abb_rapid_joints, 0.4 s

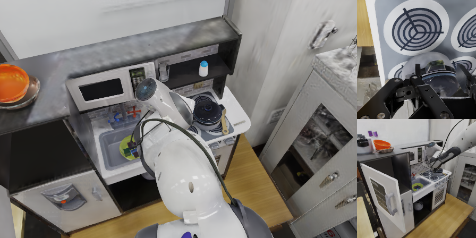R joints -11 44 -3 -79 -33 137 96, 770 -258 92, 22 -47 -86, 98 8 20, 51. Camera 224 -4 867, 57 -23 -79, -38 -92 -1
MoveAbsJ [-11.1,44.0,-3.4,-79.1,-32.7,137.2,96.5], vmax, fine, tool0;
g_MoveTo 51.2;

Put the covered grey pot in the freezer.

MoveAbsJ [-12.5,53.1,-4.1,-70.6,-31.7,138.1,95.8], vmax, fine, tool0;
g_MoveTo 55.8;
